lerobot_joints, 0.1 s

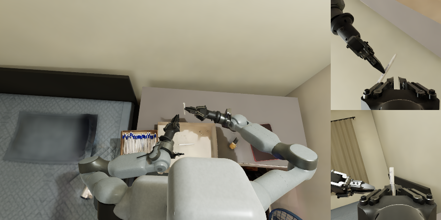R joints 0 28 -72 86 91 29 -54, 466 -63 303, 21 98 7, 95 -19 -24, 9. L joints 38 -54 43 -131 114 20 66, 419 -16 303, 89 -31 -33, 1 74 -67, 13. Camera 68 44 1289, 36 1 -93, 4 -100 1
{"right_j1.pos": 0.2, "right_j2.pos": 28.2, "right_j3.pos": -72.0, "right_j4.pos": 86.2, "right_j5.pos": 91.1, "right_j6.pos": 29.0, "right_j7.pos": -54.3, "right_grip.pos": 10, "left_j1.pos": 38.0, "left_j2.pos": -54.1, "left_j3.pos": 42.8, "left_j4.pos": -131.4, "left_j5.pos": 114.4, "left_j6.pos": 20.2, "left_j7.pos": 66.4, "left_grip.pos": 14}

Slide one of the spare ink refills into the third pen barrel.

{"right_j1.pos": 0.2, "right_j2.pos": 28.2, "right_j3.pos": -72.0, "right_j4.pos": 86.2, "right_j5.pos": 91.1, "right_j6.pos": 29.0, "right_j7.pos": -54.3, "right_grip.pos": 0, "left_j1.pos": 38.6, "left_j2.pos": -53.7, "left_j3.pos": 36.8, "left_j4.pos": -133.4, "left_j5.pos": 102.9, "left_j6.pos": 18.7, "left_j7.pos": 66.4, "left_grip.pos": 15}
